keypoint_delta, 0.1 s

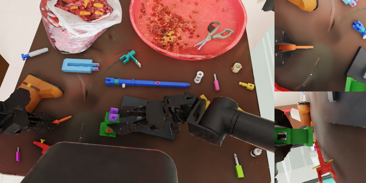R -82 707 249, -97 25 -5, 0 -21 -98, 34. L -309 788 269, 45 87 21, 42 0 -91, 13. Camera 819, 0 89 45, 100 0 0

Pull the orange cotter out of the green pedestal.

R500500500500498488500502512 L500506500494500512505500488
